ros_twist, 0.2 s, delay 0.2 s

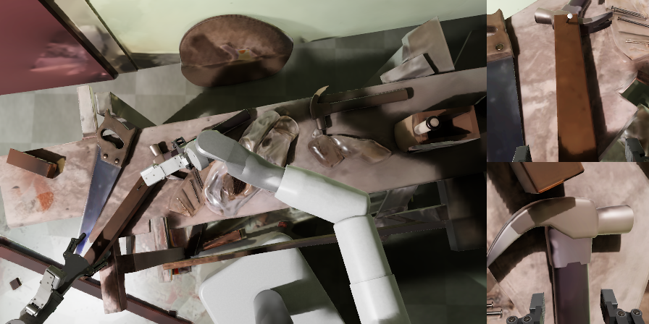R 610 -61 54, 29 27 -92, 96 -4 29, 44. L 517 250 91, 35 -83 -44, -92 -39 -1, 72. Camera 384 -120 1178, 10 -7 -99, -54 -84 0

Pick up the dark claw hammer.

right_twist: {linear: {x: 0.005, y: 0.007, z: -0.020}, angular: {x: 0.00, y: 0.00, z: 0.00}}
right_gripper: {position: 0.044}
left_twist: {linear: {x: 0.000, y: 0.000, z: 0.000}, angular: {x: 0.00, y: 0.00, z: 0.00}}
left_gripper: {position: 0.072}
